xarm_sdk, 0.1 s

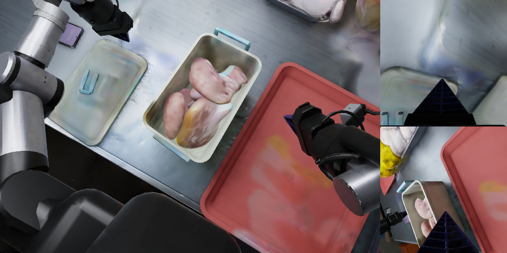R 429 -134 236, 43 41 -81, -41 -71 -57, 0. L 481 399 56, 18 -22 -96, 45 -85 28, 0. Camera 176 -3 914, 17 10 -98, 49 -87 0
right.set_servo_cartesian([429.1, -134.0, 235.5, -144.6, -7.8, -35.7])
right.set_gripper_position(0)
left.set_servo_cartesian([480.8, 398.6, 55.9, 163.7, -3.0, 28.8])
left.set_gripper_position(0)

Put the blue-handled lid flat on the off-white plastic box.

right.set_servo_cartesian([429.2, -134.2, 235.6, -144.6, -7.8, -35.8])
left.set_servo_cartesian([478.9, 400.0, 54.2, 164.1, -2.8, 29.0])
left.set_gripper_position(2)
